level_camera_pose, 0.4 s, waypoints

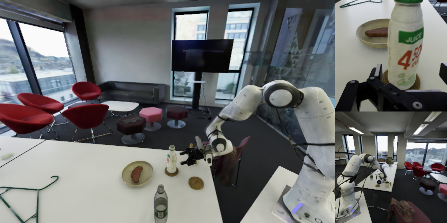R 91 641 733, -94 35 4, 4 0 100, 86. Camera 747, 0 37 93, 100 -1 0
R523660433406535504504500600086

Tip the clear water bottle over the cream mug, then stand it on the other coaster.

R521650393413540472469500595086
